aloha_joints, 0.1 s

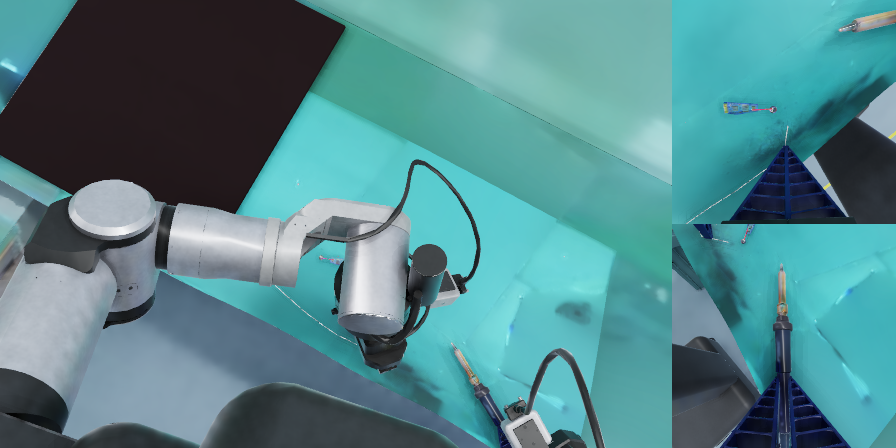R joints 6 -83 51 -129 -10 19 -59, 189 -229 23, 39 44 -81, 76 -65 0, 11. L joints -61 21 -70 -89 64 82 63, 243 -28 19, -16 -12 -98, -76 -62 20, 1. Camera 147 -11 1113, 21 7 -98, 31 -95 0
[-1.069, 0.366, -1.217, -1.546, 1.123, 1.433, 1.106, 0.01, 0.101, -1.442, 0.885, -2.252, -0.169, 0.339, -1.035, 0.10]

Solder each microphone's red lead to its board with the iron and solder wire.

[-1.072, 0.360, -1.236, -1.559, 1.103, 1.435, 1.103, 0.00, 0.090, -1.414, 0.895, -2.209, -0.175, 0.315, -1.051, 0.00]
